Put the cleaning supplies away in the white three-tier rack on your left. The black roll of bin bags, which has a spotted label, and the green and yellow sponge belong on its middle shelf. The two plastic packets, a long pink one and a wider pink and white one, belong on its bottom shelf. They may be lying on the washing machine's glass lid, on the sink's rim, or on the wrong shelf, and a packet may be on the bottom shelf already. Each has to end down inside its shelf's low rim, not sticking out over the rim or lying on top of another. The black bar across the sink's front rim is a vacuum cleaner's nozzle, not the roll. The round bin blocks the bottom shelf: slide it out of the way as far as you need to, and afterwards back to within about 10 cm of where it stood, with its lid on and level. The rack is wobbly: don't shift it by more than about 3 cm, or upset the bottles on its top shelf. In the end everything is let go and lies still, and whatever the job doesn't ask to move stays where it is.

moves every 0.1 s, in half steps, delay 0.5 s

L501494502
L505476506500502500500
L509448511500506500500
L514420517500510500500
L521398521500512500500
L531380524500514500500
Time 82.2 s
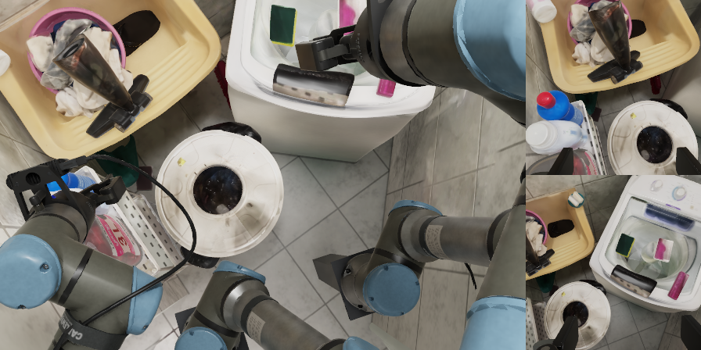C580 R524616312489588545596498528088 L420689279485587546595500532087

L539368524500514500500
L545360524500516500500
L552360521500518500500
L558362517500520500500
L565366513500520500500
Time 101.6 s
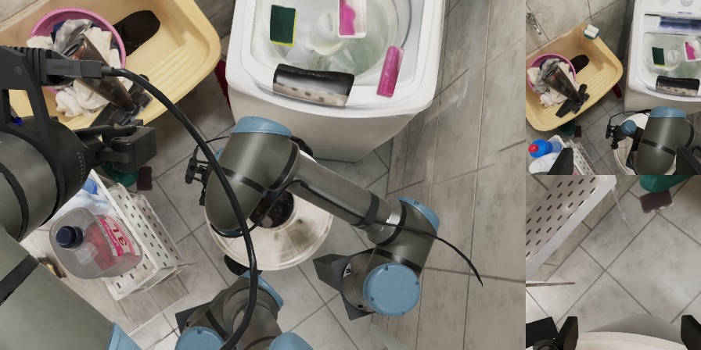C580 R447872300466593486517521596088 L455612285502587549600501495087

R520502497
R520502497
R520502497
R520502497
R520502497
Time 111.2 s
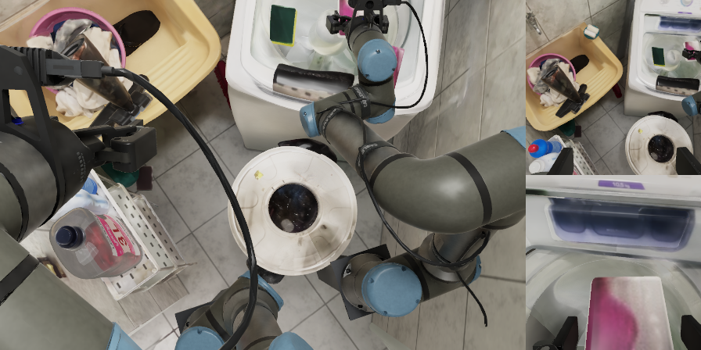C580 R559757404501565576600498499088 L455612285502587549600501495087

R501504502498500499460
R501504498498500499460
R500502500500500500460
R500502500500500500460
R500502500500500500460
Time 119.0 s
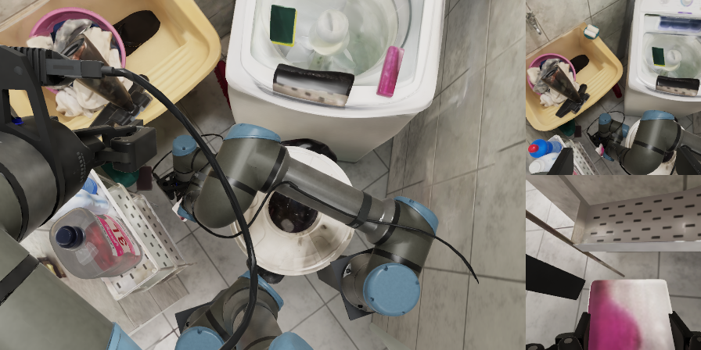C580 R426884283485582444435535568066 L455612285502587549600501495087

R402542457506512537490
R417530455503510534490
R436522454502508530490
R455514462500508523490
R474510476500504515490
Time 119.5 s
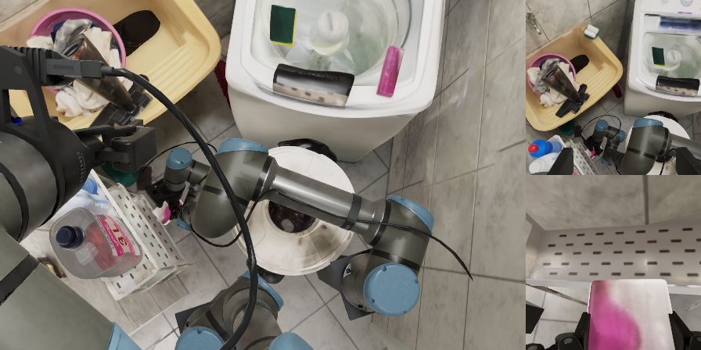C580 R404895279462580453436514576066 L455612285502587549600501495087

R489504488498502506490
hold
hold
hold
hold
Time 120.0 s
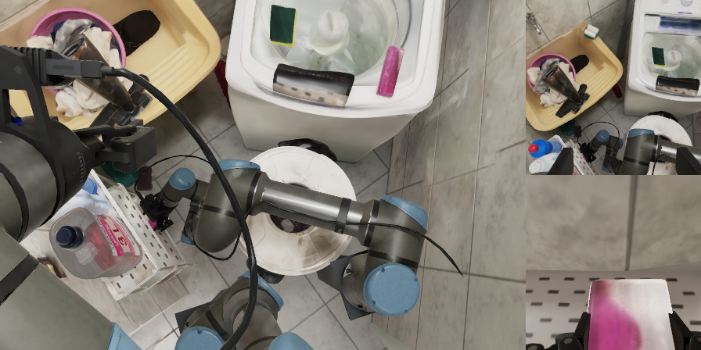C580 R390900270443570457440500580066 L455612285502587549600501495087

R492502498501502502490
R483502495
R475502493501502504490
R473502492499500504490
R475504493501502504490
R473504492
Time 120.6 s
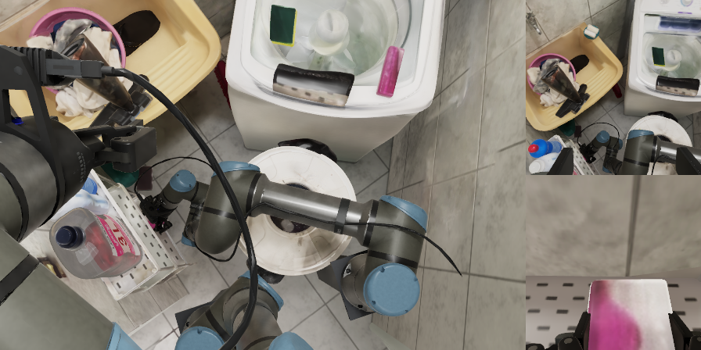C580 R389900270442569457440500580066 L455612285502587549600501495087

R474504495
R474504497502502501490
R476508497
R478514498504502499490
R484520499
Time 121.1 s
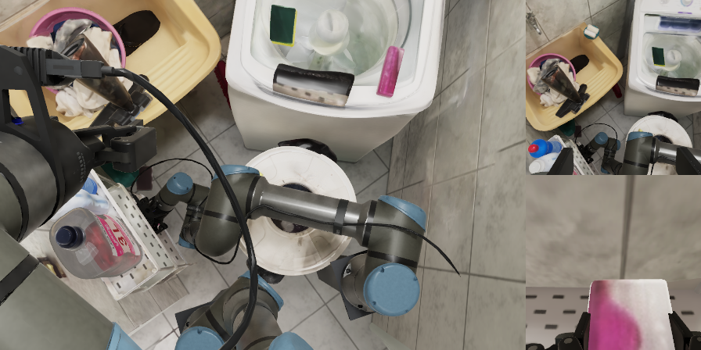C580 R384900268439568458441498581066 L455612285502587549600501495087

R490524499503500497490
R493526502
R493526502503500497490
R495526503
R495526503503500497490
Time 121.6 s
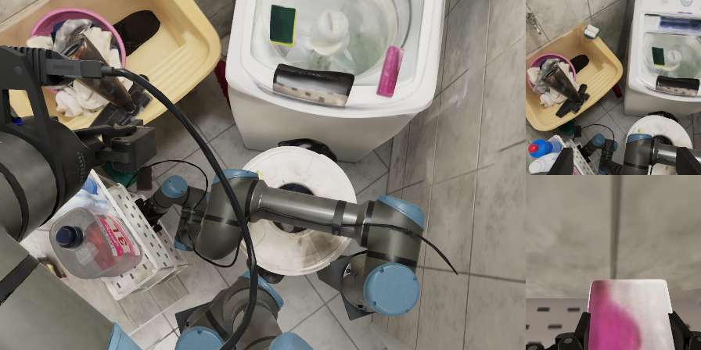C580 R378902268439568460442496582066 L455612285502587549600501495087

R498528501504500495490
R499530502504500495490
R498528501
R499532502503500497490
R500500500500500500490
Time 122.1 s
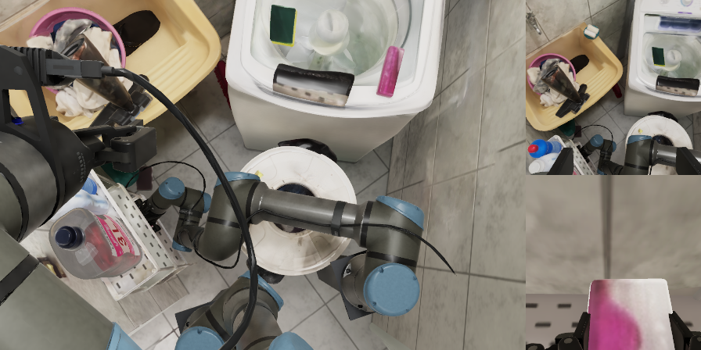C580 R377907268440570461442495582066 L455612285502587549600501495087

R500500500
R507484498
R498494501
R498496501
R498496501
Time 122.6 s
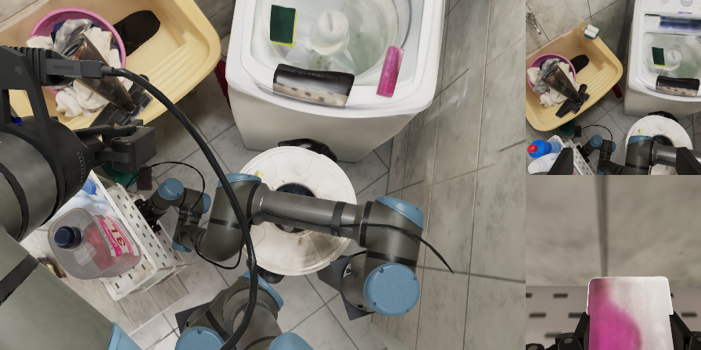C580 R376913269442572463442495582066 L455612285502587549600501495087

R498496501500500500522
R498496501500500500522
R499498502500500500522
R500500500500500500514
hold
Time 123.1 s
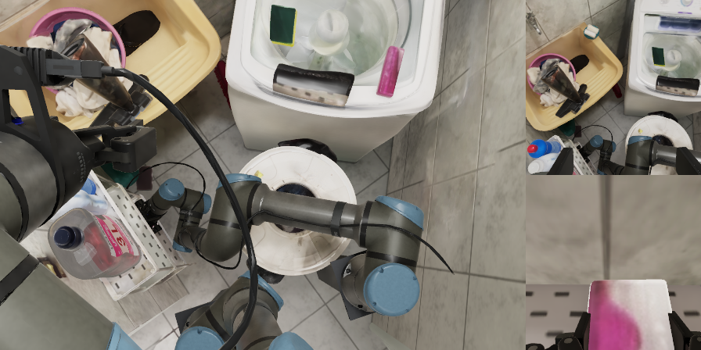C580 R377912269441572463442495582066 L455612285502587549600501495087

hold
hold
hold
hold
hold
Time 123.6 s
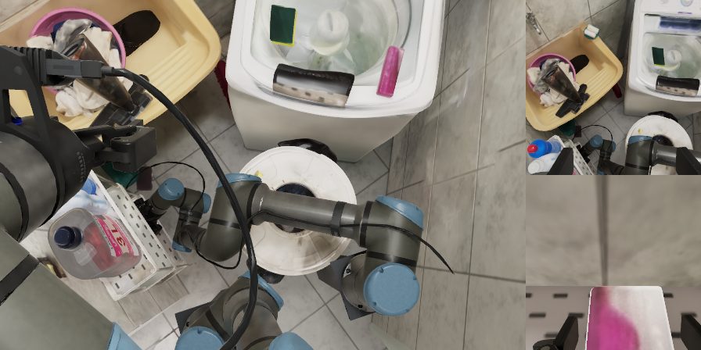C580 R377911269441572463443495582088 L455612285502587549600501495087

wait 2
R500494500
R501486498
R501478498502500501500
R499476498
R498476499504500501500
R499478498
R498484499
R498492499
R498496501
hold
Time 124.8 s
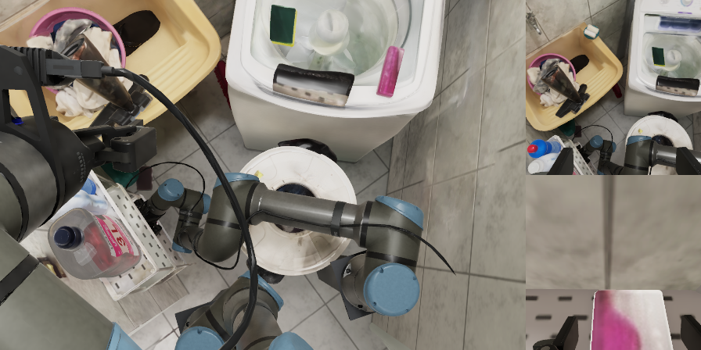C580 R377908268441572463442495582088 L455612285502587549600501495087

hold
hold
hold
hold
R507498504
R530494511498494493500
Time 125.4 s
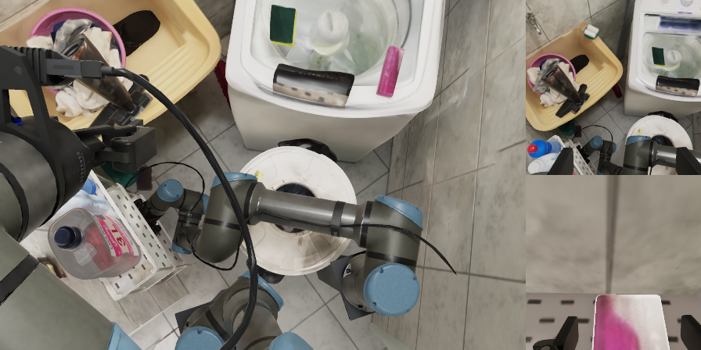C580 R377906268441572464442494581088 L455612285502587549600501495087

R565484521494486486500
R600470529488478478500
R629450529481474478500
R651430525475474480500
R664408515470476483500
R667394507467480486500
R657386498465486492500
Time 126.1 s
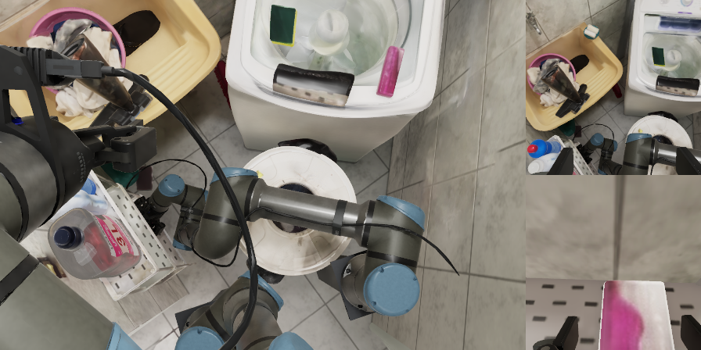C580 R387903271449575457437501577088 L455612285502587549600501495087

R638392492466490496500
R607410490473496498500
R566440494484498499500
R528474498492500500500
R506494500
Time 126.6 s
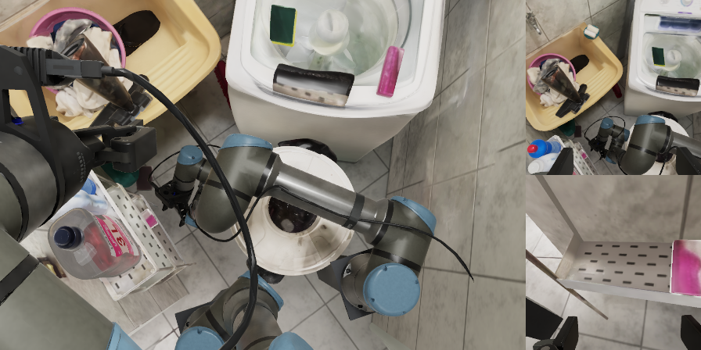C580 R419886274467569436426524563088 L455612285502587549600501495087

hold
hold
hold
R500494506502500501500
R492472521506498502500
